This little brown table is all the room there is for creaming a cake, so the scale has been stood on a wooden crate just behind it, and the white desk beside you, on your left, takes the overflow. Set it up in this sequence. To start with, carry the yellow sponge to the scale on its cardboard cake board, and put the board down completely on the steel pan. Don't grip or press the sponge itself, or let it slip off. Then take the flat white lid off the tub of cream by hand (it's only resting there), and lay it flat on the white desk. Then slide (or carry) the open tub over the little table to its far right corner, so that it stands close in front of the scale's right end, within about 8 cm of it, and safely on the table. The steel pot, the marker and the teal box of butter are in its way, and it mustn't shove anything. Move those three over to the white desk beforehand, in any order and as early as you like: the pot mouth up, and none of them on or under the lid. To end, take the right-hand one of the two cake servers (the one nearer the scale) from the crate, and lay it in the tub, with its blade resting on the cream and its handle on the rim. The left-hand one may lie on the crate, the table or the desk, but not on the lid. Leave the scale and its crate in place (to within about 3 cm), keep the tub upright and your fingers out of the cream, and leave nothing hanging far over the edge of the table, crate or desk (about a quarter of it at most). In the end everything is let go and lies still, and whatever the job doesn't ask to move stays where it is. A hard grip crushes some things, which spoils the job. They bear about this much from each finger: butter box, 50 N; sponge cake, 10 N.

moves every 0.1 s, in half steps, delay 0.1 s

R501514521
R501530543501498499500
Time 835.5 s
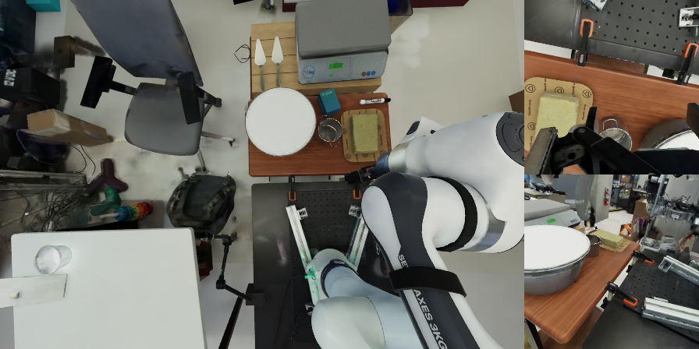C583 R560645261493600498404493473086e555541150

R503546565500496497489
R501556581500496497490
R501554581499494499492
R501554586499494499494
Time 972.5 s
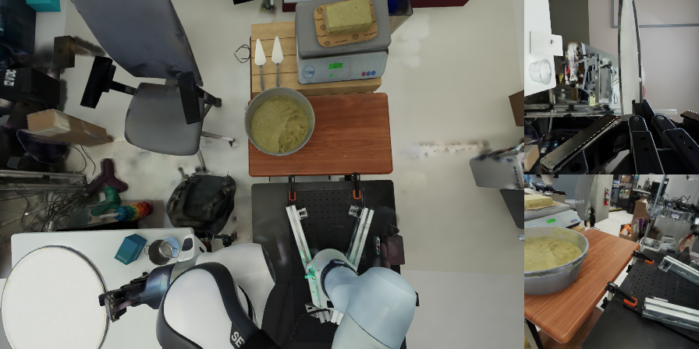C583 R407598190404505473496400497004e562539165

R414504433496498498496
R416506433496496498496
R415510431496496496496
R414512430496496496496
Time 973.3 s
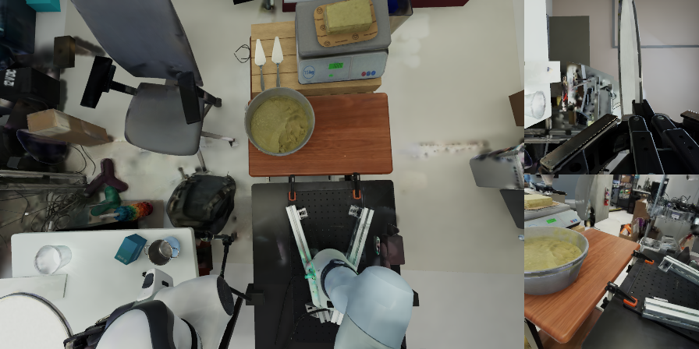C583 R390599167407505464496400496004e547538170

R421538429497498494496
R421546429496498493496
R425550430496498493496
R428558431498498491496
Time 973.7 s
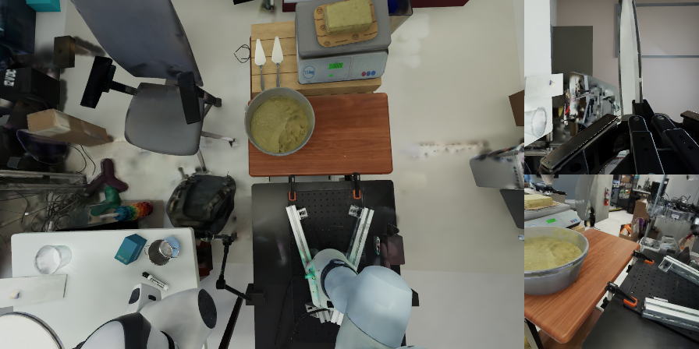C583 R382604156409507460495400495004e538538172

R431564434498498491496
R433566434496500490496
R437572438496500490496
R442578440496500490496
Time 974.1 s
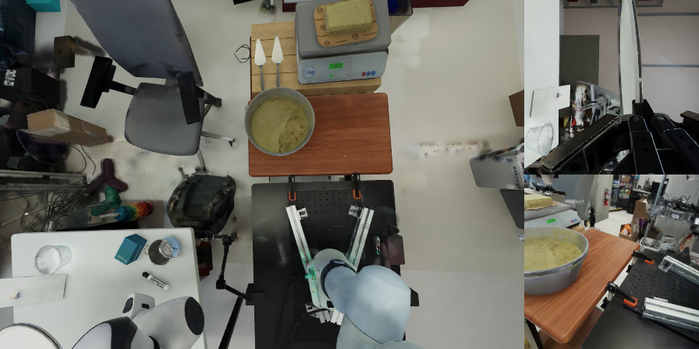C583 R376613146410510457492401493004e528541174

R446580441498500489496
R450586446498502489496
R453590446498502489496
R455590449498502489496
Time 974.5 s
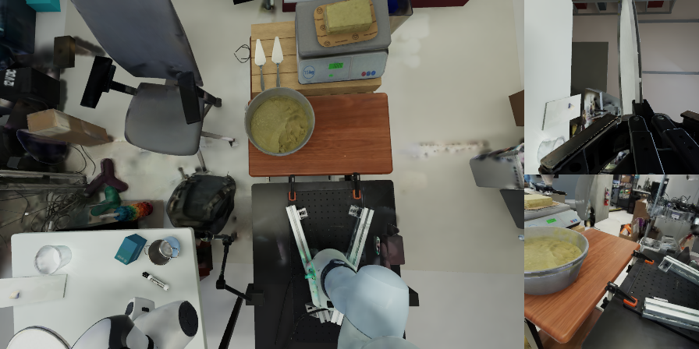C583 R372624138412514454489401491004e517544176

R460594450498502489496
R461596452499502487496
R464594455499502487496
R465596456499504487496
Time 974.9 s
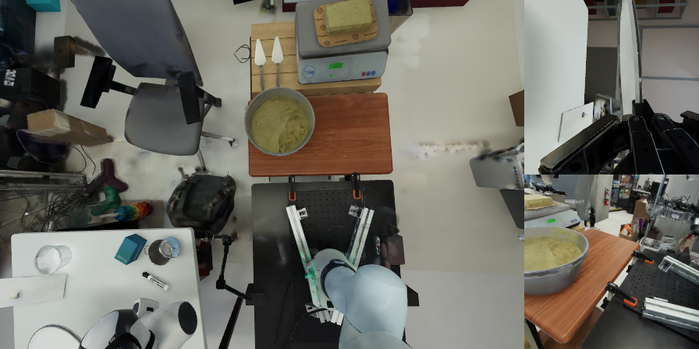C583 R369637131414518453485402489004e508549177

R465598459499504487496
R466594463499504487496
R469600469501504486496
R470602476502506485496
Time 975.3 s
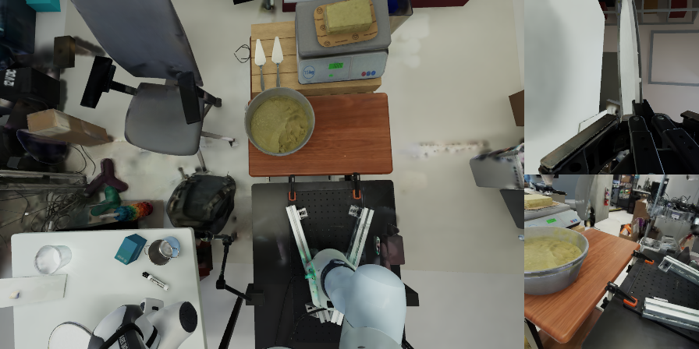C583 R367649126416523451482403487004e500555177

R472590482501506486496
R475594488502506485496
R478598491502508485496
R479576495501508486496
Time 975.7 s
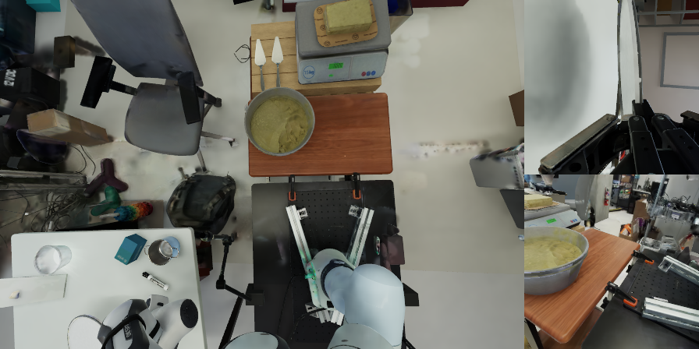C583 R366662124417529452477404484004e493560176

R482568495501508486496
R483562496499508487496
R486552497500508489514
R489546497500508489500e478526482
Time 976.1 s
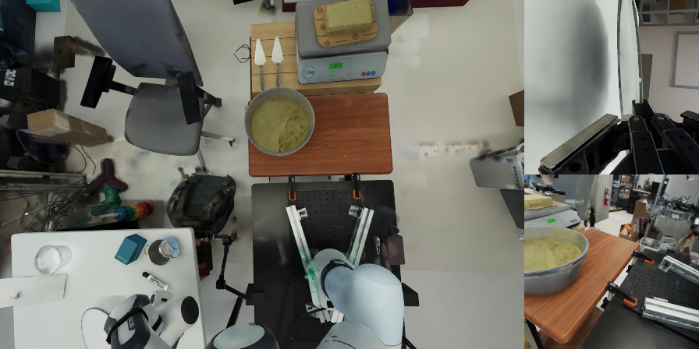C583 R365670124418533453473405482004e489564176

R489554497504508483508e475528476
R490566495508506476500
R489576494508508471500
R489580494507508469504
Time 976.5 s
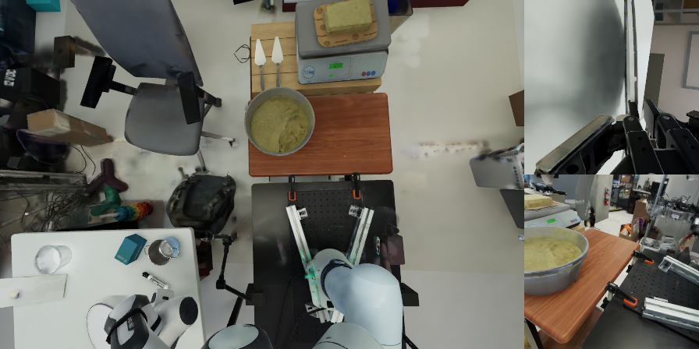C583 R365677124420541455467409476012e487567174

R489568494504508475505
R489564494502506476508
R490558495502506476505
R493554495501506477500e476538474
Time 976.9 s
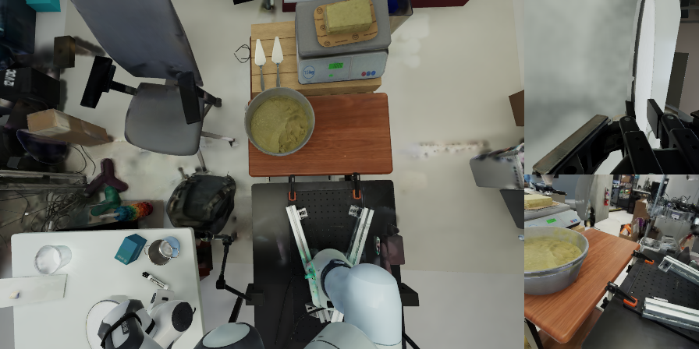C583 R365684124424550458458414472022e484571171

R493548493501506480500e479534471
R495542491499506484500
R502532493499506487500
R507526499498506489500
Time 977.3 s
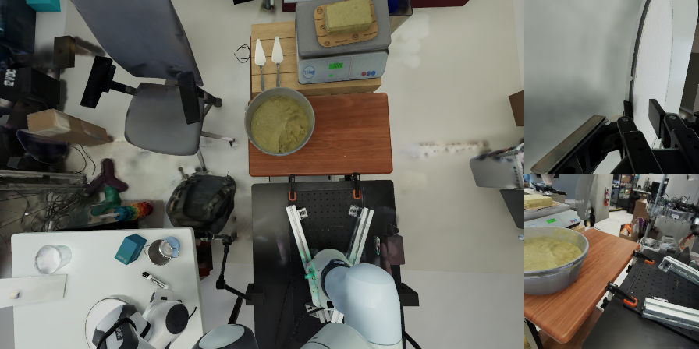C583 R364688124427555460454416470022e482574169

R513522505496506490500
R517520506496506490500
R518520505496506490500
R518520502495504491500
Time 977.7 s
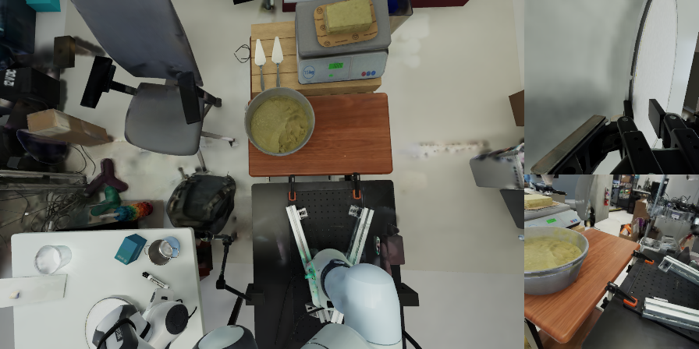C583 R365689125427556460453417470022e482574169

R517516501495504491500
R516514499495504491500e502498490
R513514499495504491500e502498490
R514512498495504491500
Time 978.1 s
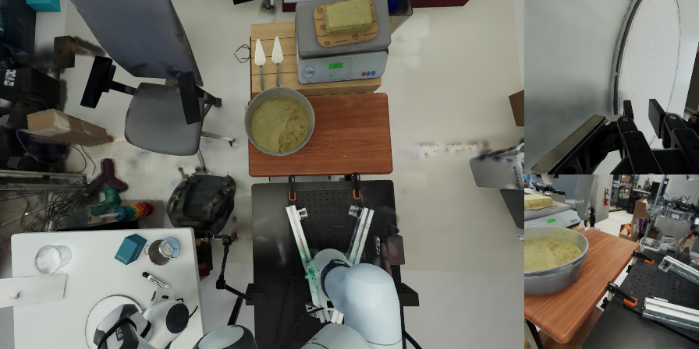C583 R365690126428556460452417470022e482574168

R513510493495504494500
R510506496
R504502499
hold
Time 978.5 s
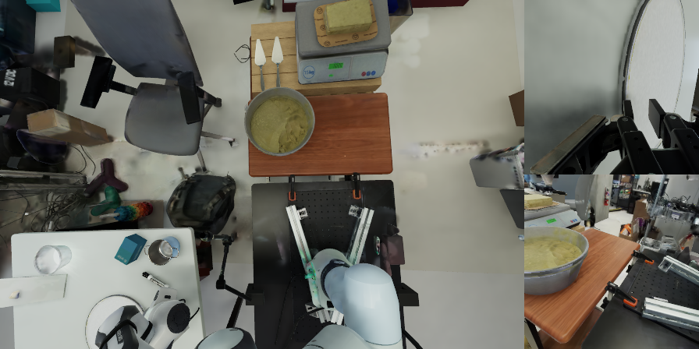C583 R367691125429558460449418473022e482574167

hold
R499496501
hold
hold
hold
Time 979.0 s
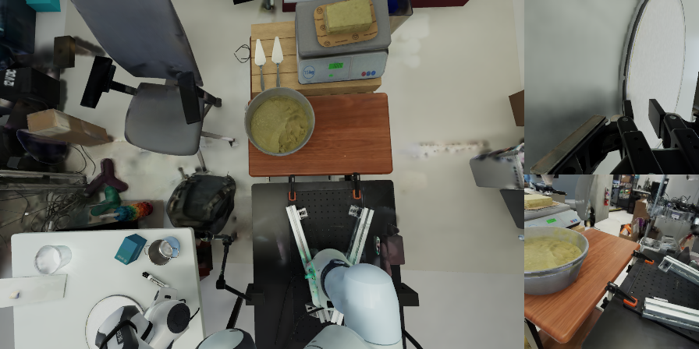C583 R367691125428558460449418473022e482574167

hold
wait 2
R517494509
R532488517501498499500
R536450521506488495500
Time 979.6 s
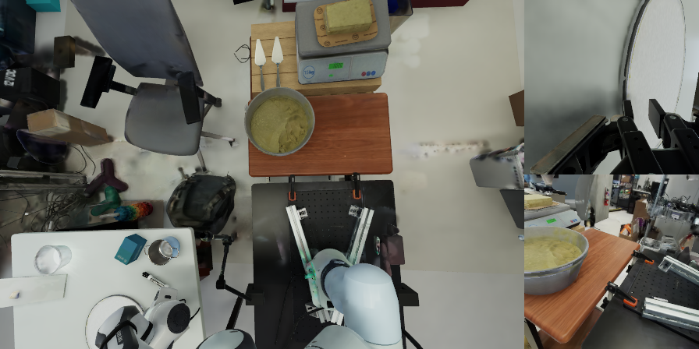C583 R368691126429558461449419472022e483572168

R533418521509478489500
R523418519507480490500
R516426523508480488500
R512442525509482489500
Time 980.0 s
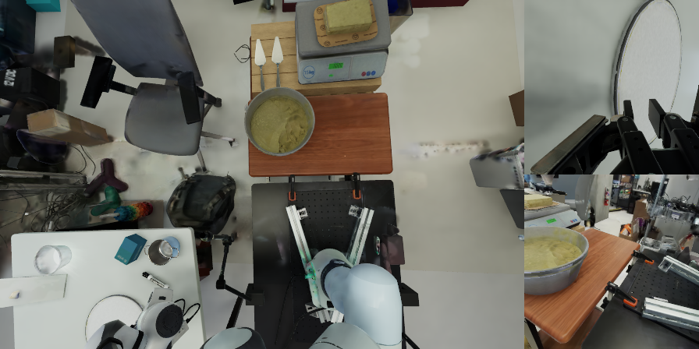C583 R372681128436563457448422464022e487567173

R509454527510480488500
R507456526512480486500e533466518
R506454533515478484500e543456490
R512460527513482485500
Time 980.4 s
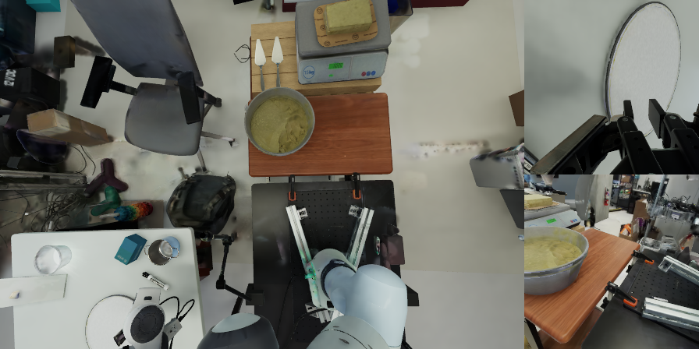C583 R371675132445570455448429453022e491563178

R515454537518478481500
R518448554524474475500
R517444571528470471500
R518444584528472474500
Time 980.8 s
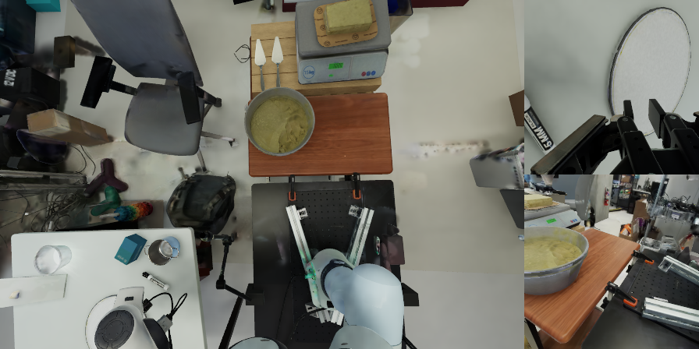C583 R373669139459580456448440439022e496558175

R516446588525476477500
R512454581522480480500
R511460580518486484500
R510464578515490486500
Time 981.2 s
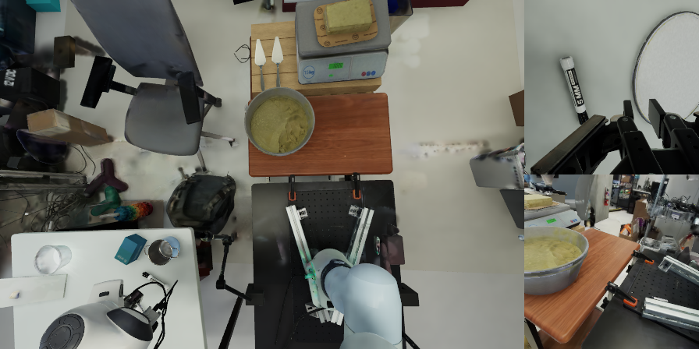C583 R377661153473589463448454428022e502553175

R512466578513492491500
R515468581510498493500
R519468583509502495500
R523468584506504495500
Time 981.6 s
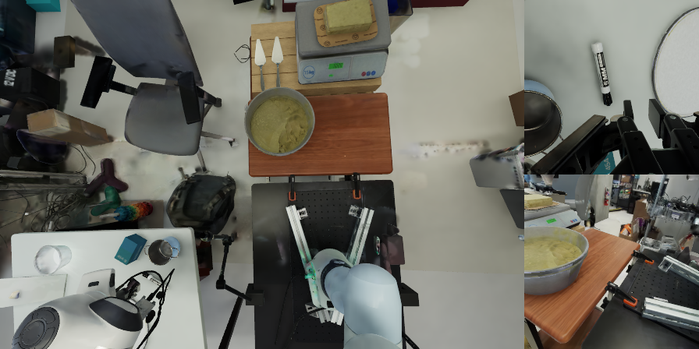C583 R380656165477591467447459426022e505551177

R530470586504506496500
R535470588506506497500
R537472588506506497500
R539472586506506497500
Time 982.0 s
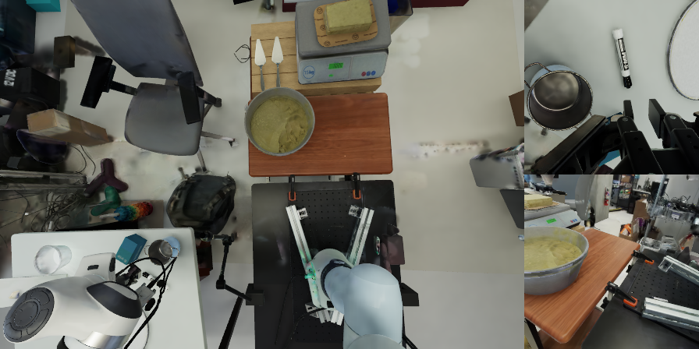C583 R384652178476592469442461429022e509548179

R537474588506506497500
R537476588506504497500
R537478588506504497505
R537482591506504497505
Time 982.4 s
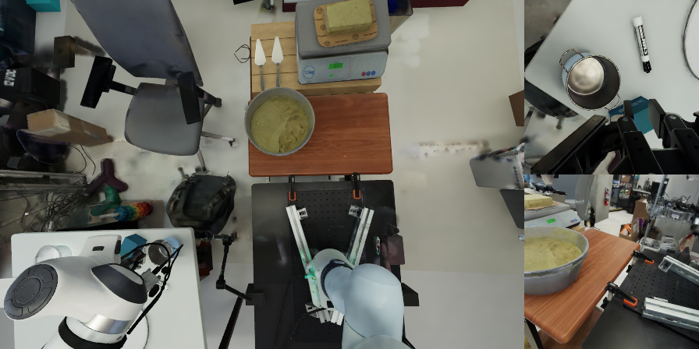C583 R390648191476593472437463432023e514546181

R536484589506504497500
R537488591506504497500
R536492592506502497500
R535494591507502499500
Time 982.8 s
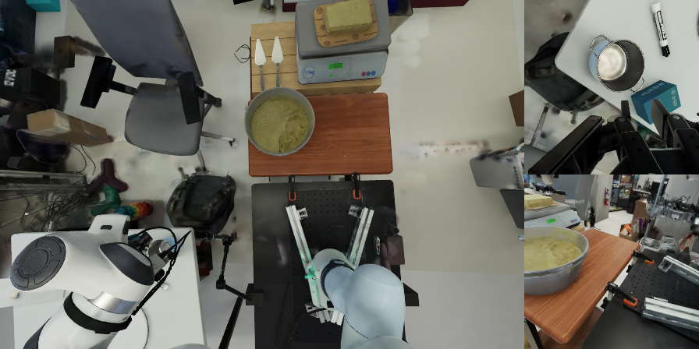C583 R395646204475593474432464436027e517545184

R535496591507502499500
R535498591507502499500
R535498591506502497500
R536498592506500497500
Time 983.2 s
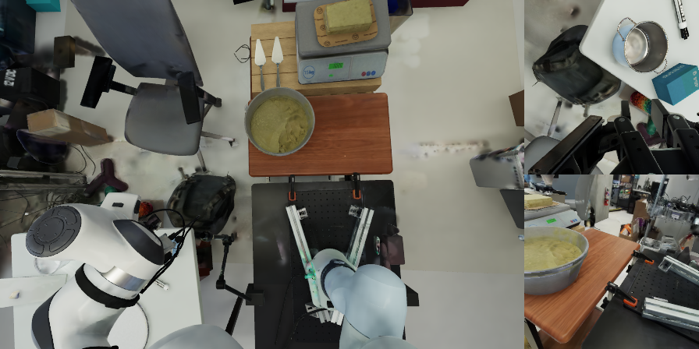C583 R401646218475594476428465440027e520544186

R537498594506500497500
R536498592506500497500
R537498591506502497500
R542498589506502497500
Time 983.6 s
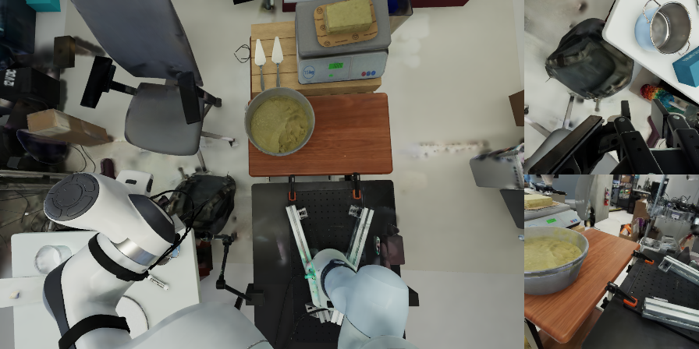C583 R407646231474594478424466444027e521544188

R542498587506502497500
R548498584506502497505
R552498583506502497505
R555498580506502497500
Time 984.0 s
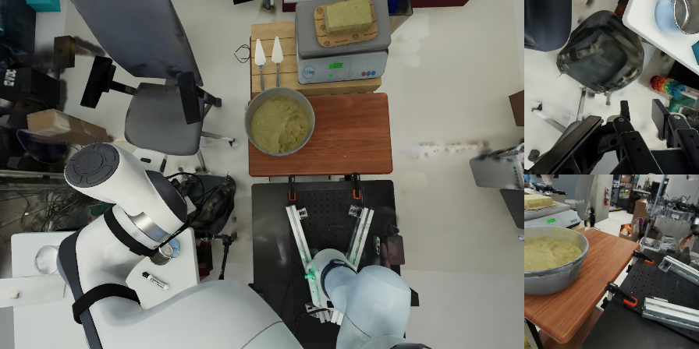C583 R414646243474595480421468448032e523544190

R561498577507502496500
R565498576507502496500
R566498572507502496500
R569496566506500497500
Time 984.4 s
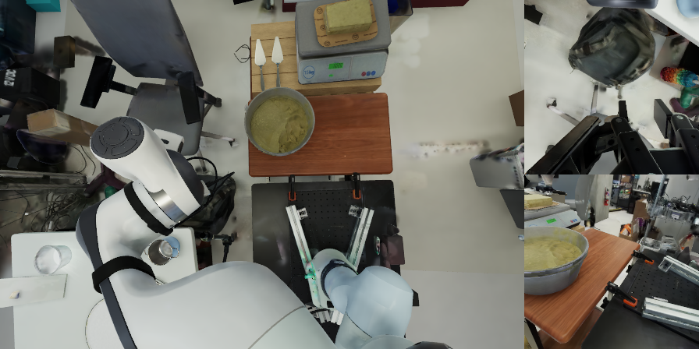C583 R424646255474595483417469453032e526543192

R574496565506500497500
R575496561506500497500
R578496558507502496500
R581496556506502495500
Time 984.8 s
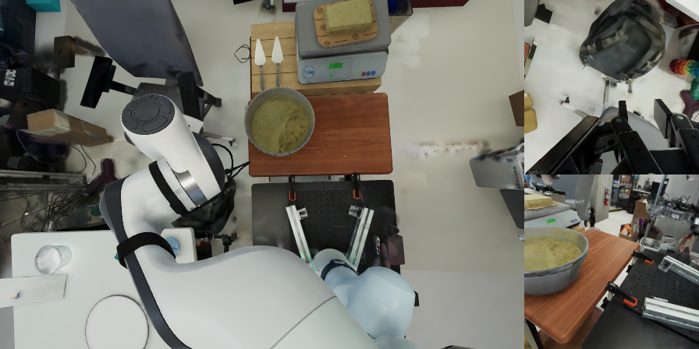C583 R435646264474595485414470458032e529542192

R581494553506502495500
R583494551506502497500
R584494553506502497500
R584494550506500497500
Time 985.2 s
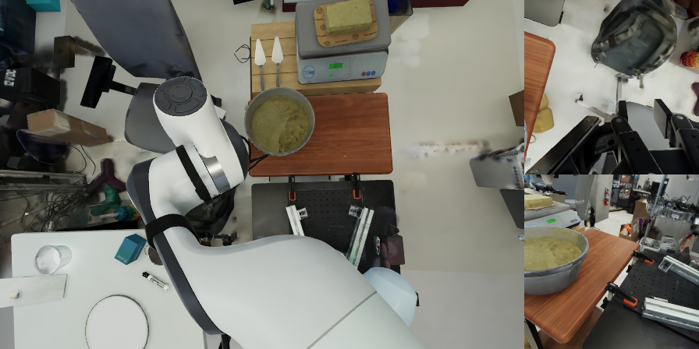C583 R447646271475596487412472463032e534541192

R586494552507500496505
R586494552507500496505
R583494551506502495500
R584494553506502495500
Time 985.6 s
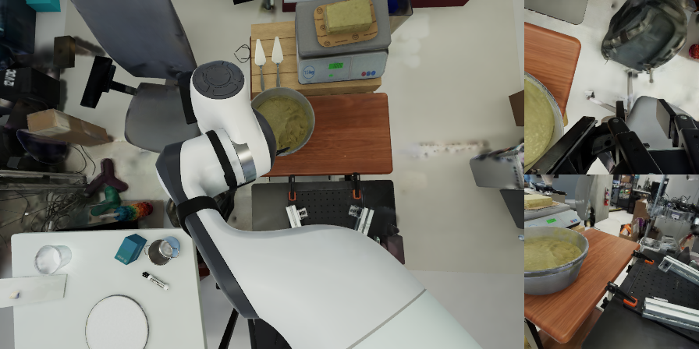C583 R460646278475596489409473467037e538540192

R586494554506502495500
R583494554506500495500
R586496554506500495500
R586498554507500496500
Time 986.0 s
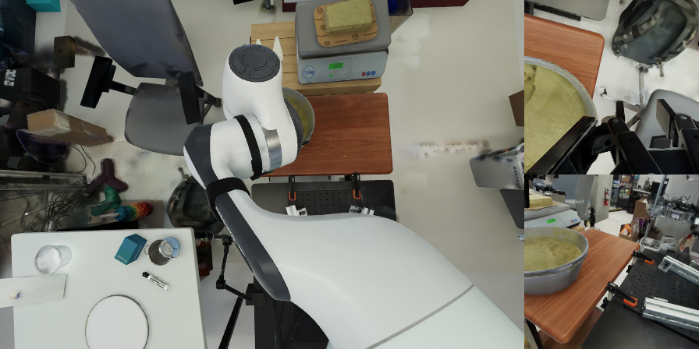C583 R473647285476597490407474473037e541540192

R584502556507500496500
R584506556506500495500
R584510559507500493500
R583514557507500493500
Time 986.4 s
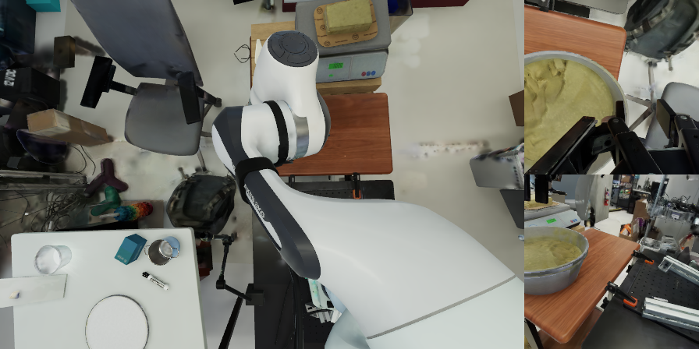C583 R486648291476597492406475477037e544540193

R583522560507500493500
R581530564507498493500
R578534567507498493500
R576540571507498493500
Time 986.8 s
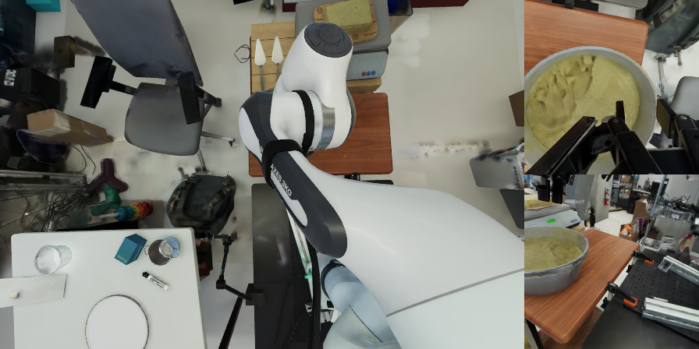C583 R499651295477597492405476481037e544540195

R573542574507500493500
R571542576509500495500
R570540579507500496500
R570538582507500496500
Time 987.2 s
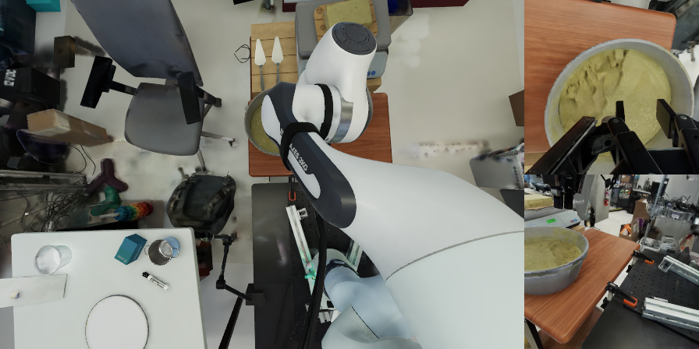C583 R511657301479597493404478484037e543541199

R570538585507500496500
R570538585507500496500
R565538582507500496500
R558534577507498496500
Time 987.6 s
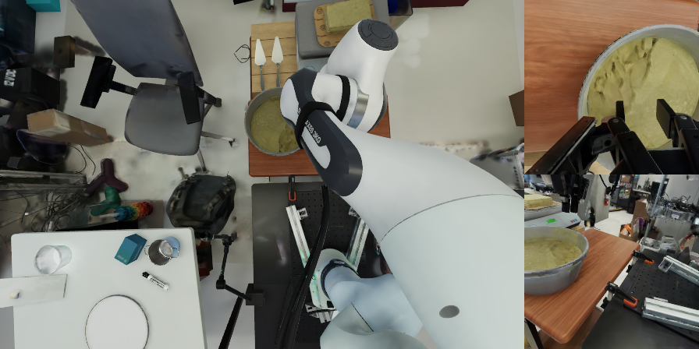C583 R522663307479598494403478488037e541543204

R547530571507498496500
R531522564507496496500e464528547
R525518559507496496500e467526541
R520516555507494496500
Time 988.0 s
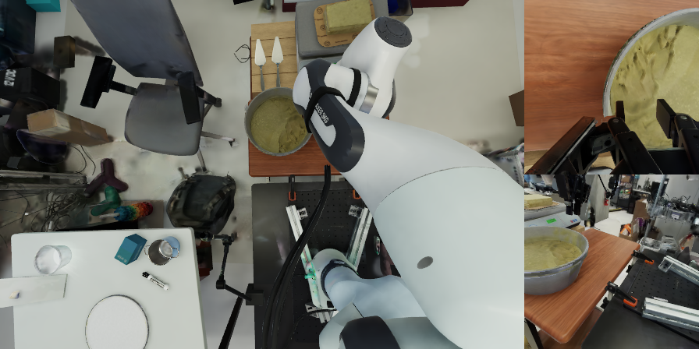C583 R529666311479598495403479491037e539545208

R515514552506494495500
R514512550506494495500
R514512547507494496500
R512512546506492497500
